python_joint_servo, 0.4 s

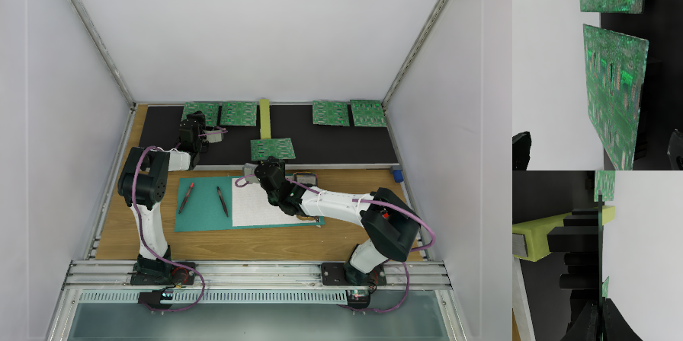R joints 54 90 50 8 46 -67, 335 -44 174, 93 6 -37, 37 5 93, 2. L joints -11 117 61 35 -9 87, 548 228 106, 94 -2 -35, -35 1 -94, 85. Camera -164 7 950, 51 0 -86, 0 -100 0
right.servo_j([0.948, 1.574, 0.868, 0.146, 0.801, -1.169])
right.gripper.move(0.002)
left.servo_j([-0.187, 2.039, 1.069, 0.606, -0.165, 1.522])
left.gripper.move(0.085)

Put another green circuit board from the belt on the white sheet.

right.servo_j([0.777, 1.647, 0.934, 0.313, 0.613, -1.314])
right.gripper.move(0.000)
left.servo_j([-0.188, 2.080, 1.075, 0.641, -0.172, 1.523])
left.gripper.move(0.086)
